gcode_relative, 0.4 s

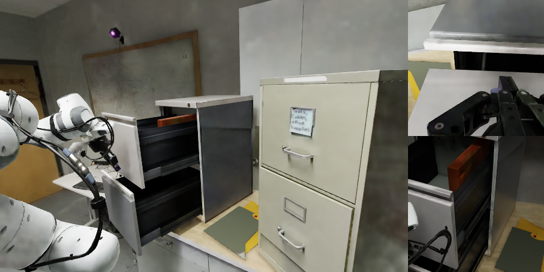R 329 262 427, 37 -9 -92, 25 97 0, 0. Camera -184 -539 760, 81 53 -24, 54 -84 -5

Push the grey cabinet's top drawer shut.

G91 G1 X7.8 Y1.9 Z-8.8
